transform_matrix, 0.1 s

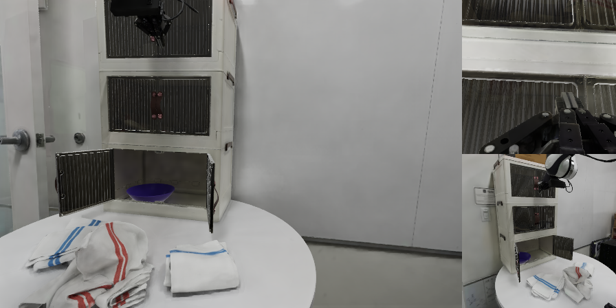R 799 15 619, 80 2 -60, -3 100 -1, 0. Camera 47 -354 347, 98 16 -12, 16 -99 3
matrix: -0.598 -0.031 0.801 0.799 -0.029 0.999 0.017 0.015 -0.801 -0.013 -0.598 0.619; gripper: 0.000

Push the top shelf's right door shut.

matrix: -0.604 -0.005 0.797 0.798 -0.001 1.000 0.005 0.011 -0.797 0.002 -0.604 0.618
